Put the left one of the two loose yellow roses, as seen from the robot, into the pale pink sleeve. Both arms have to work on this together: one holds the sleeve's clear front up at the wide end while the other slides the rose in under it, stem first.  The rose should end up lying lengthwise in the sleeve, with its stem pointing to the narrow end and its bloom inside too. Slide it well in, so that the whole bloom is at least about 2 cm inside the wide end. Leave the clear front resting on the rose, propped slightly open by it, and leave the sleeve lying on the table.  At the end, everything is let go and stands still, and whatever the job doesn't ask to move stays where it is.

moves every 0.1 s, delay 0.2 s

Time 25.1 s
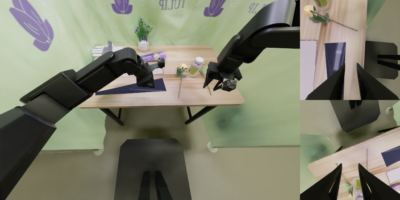C562 R569582309496599487406500535040e625500284 L508591321553585505511499401029e412564287

B520506499
B520506499
B520507499
B520507499
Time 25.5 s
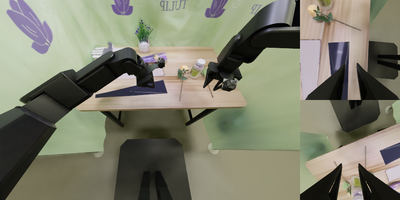C561 R568581308496599487407500536040e624499282 L506590320553585505511499401029e411563286

B519507499
B519507500
B519506500
B519506499
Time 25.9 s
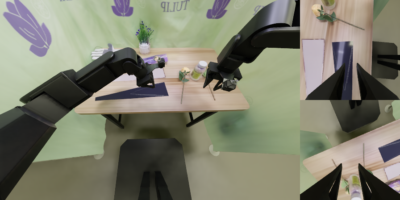C562 R567581308496599487407500536040e623499283 L506591321553585505510499401029e410564287

B520506499
B520506499
B520507499
B519507499
